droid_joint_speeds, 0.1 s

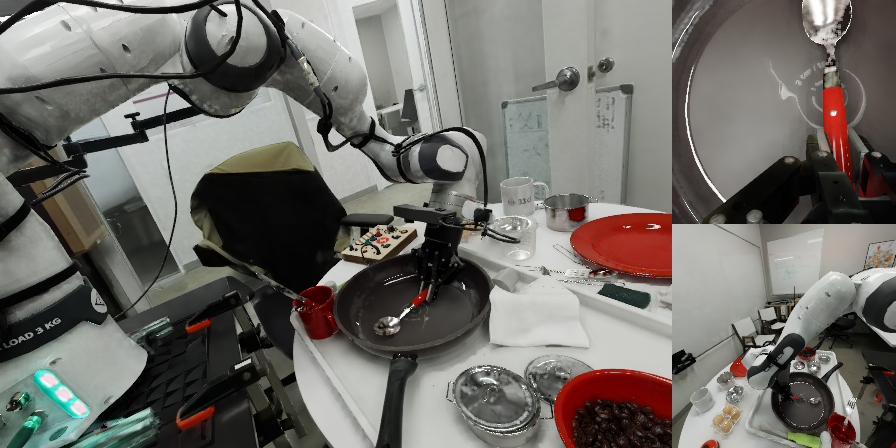R joints 10 74 -8 -66 6 104 -6, 559 27 26, -57 -9 -81, -15 99 -1, 17. Camera 241 -483 450, 30 89 -34, 87 -40 -28

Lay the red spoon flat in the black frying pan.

[0.00, 0.00, -0.01, 0.00, 0.02, 0.00, -0.02, 0.65]
